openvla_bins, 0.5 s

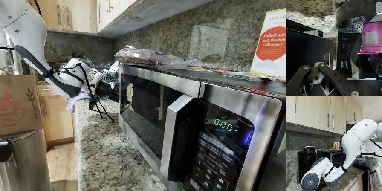R -83 23 752, 90 40 20, -9 -28 96, 70. Camera 321, 6 -96 -27

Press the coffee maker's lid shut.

89 66 113 126 99 140 166
